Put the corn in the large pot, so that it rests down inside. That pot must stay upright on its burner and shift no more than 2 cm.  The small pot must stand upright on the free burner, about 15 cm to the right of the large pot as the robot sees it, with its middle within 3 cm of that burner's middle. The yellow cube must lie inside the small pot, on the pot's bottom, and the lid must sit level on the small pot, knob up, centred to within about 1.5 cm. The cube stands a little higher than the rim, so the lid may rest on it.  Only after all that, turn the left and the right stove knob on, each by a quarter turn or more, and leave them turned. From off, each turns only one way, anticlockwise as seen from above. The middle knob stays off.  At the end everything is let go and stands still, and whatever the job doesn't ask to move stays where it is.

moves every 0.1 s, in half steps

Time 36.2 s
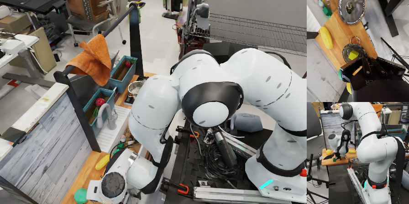C545 R450721328481596520566528430009e525568341

R514434502499498498491
R517400502499498498491
R519372502499500498491
R524394503
R529424508502500495491
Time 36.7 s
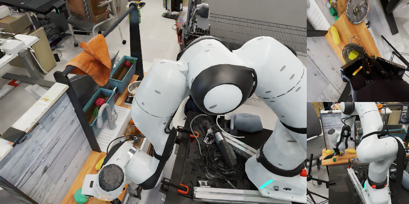C545 R447708327478596519565529430009e528559343

R533458508503500492491
R532480506502500490491
R530488505502500490491
R525488505503500492491
R518484504502500495491
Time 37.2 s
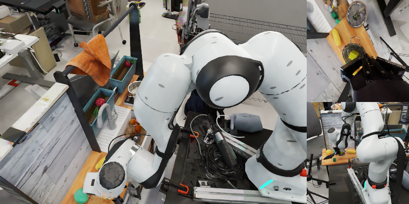C545 R451705328480596520566528430009e530555343

R511486503
R504488503
R501494502
hold
R499504498
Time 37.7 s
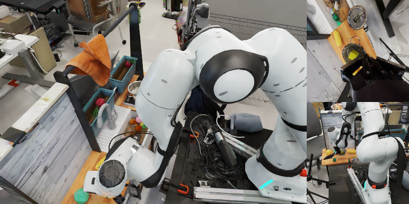C545 R452703329482596520566528430009e531553344

R497504499
R497504499
R497504499
R497504499
R497504499
R497504499
R497504499
R496504502e496504502
R496504509e498504505
R497504520499500498491e498504510
R496502536498500496491e500502518
R497502551496500493491e501500524
R498500566496498493491e504500529
R499498577495498494491e507498535
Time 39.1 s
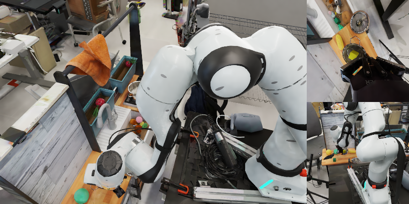C545 R452703336485597520566524429009e532553348

R500496588495498494491e508496538
R502494596493498495491e512494541
R504490604491496496491e514492545
R507488614489496497491e518488547
R513484622488496499491e523486549
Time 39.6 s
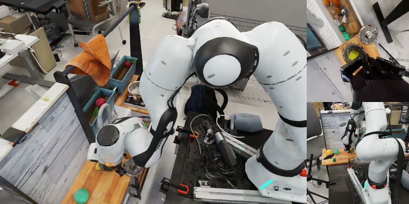C545 R453703356491598515567517428009e534553356

R518482630489496501491e527484552
R526478637489496501491e531480552
R533476643490498503491e534478552
R540474648491498505491e537478551
R546472652495498507491e539476550
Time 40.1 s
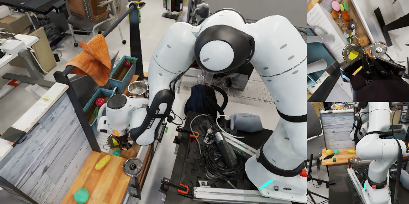C545 R458702384492599509567512427009e538552367

R555472656496496509491e542476551
R563472657498496510491e545476549
R571472659498498510491e546478546
R579470657501498511491e547478543
R587470656503498510491e548478541
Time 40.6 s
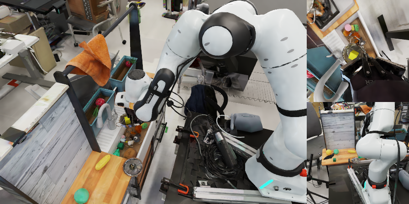C545 R471699415488599506566512426009e546550378

R594470652505498511491e550478540
R600470647507500510491e550478537
R608470640509500509491e549478533
R613472633511500508491e549478529
R615472623513500507491e547480525
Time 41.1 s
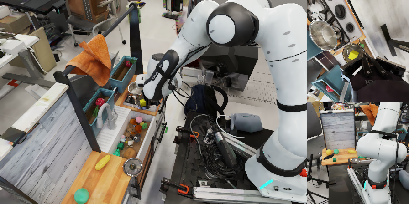C545 R490696444484598508565517426009e555548386

R617472613514500506491e546480524
R616472603513500504491e544480520
R615474592515502503491e542480517
R609474581514502502491e539482514
R601476570513502500491e537482510
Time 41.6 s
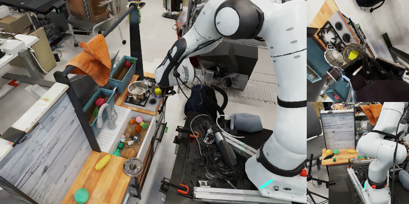C545 R512694463482597515563523425009e562547391

R591476559512500501491e531484509
R581476548511500499491e527484504
R568478540511500499491e523484502
R553480529511500499491e518486500
R537482519509500500491e512488496
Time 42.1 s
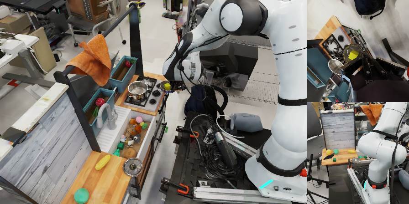C545 R525693471482597518562525426009e567546393

R523482510506500499491e508488494
R513484507
R509484504
R509484504
R509484504
R509484504
R509486504
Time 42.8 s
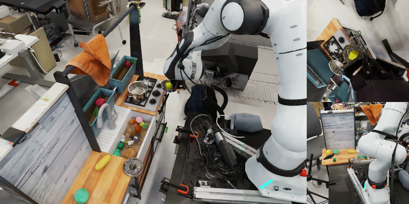C545 R526692472482596520562527426009e567545393

R508490503
R504494500
hold
hold
hold
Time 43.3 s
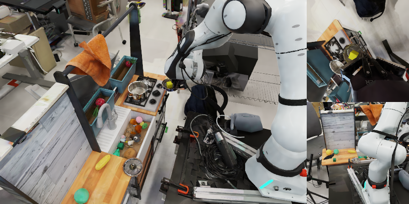C545 R527691472483596521562527426009e568544393

R498502501
R496502502
R498502501
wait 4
R485510528
R472518555
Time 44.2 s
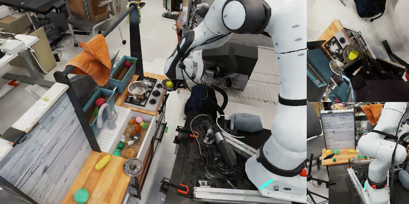C545 R527690473483596521563527427009e567545393

R459526577
R463530564
R460538570
R458542576
R450544586
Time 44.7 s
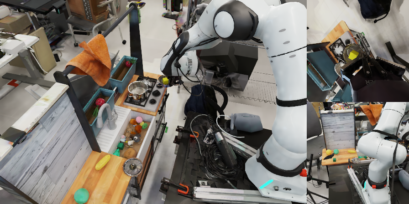C545 R521692484483596522563528428009e564552396

R460538570
R459540573
R456542577
R453544587
R461538569
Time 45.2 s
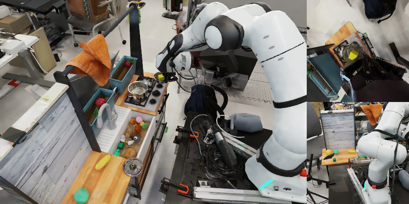C545 R515696496483596522563528428009e560562400

R459540573
R459544577
R453544587
R447548590
R445550589
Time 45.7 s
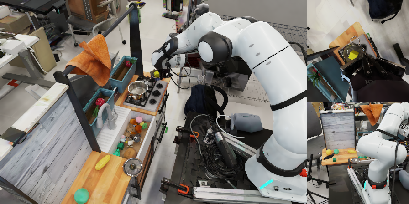C545 R508699509483596522563527428009e558576404

R441552573
R440552558
R438550532
R437546512
R439544495
